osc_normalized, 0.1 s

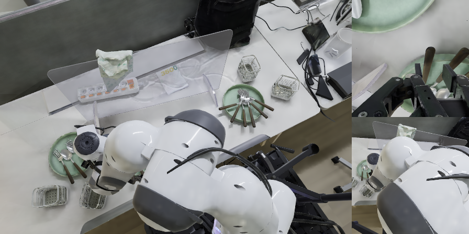R 494 387 86, 23 18 -95, -62 79 0, 36. Camera 138 173 1039, 34 -17 -92, -45 -89 0

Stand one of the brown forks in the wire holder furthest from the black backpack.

[0.003, 0.002, -0.024, 0.000, 0.000, 0.000, 0.18]
